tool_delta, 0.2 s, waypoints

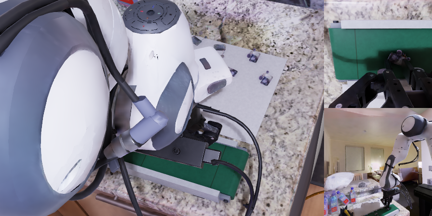R -90 812 426, 0 100 0, -93 0 36, 23. Camera 863, -14 84 52, 99 16 0

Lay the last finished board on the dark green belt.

R498505504500499502477
